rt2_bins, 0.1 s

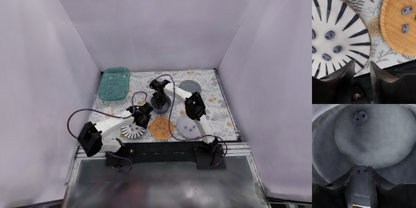R 333 18 53, 10 15 -98, 37 -92 -11, 20. L 159 139 80, 25 -10 -96, -38 -93 0, 26. Camera -179 38 941, 51 1 -86, -2 -100 -2

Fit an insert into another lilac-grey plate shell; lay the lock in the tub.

0 127 127 124 128 128 128 255 127 129 126 129 130 130 182
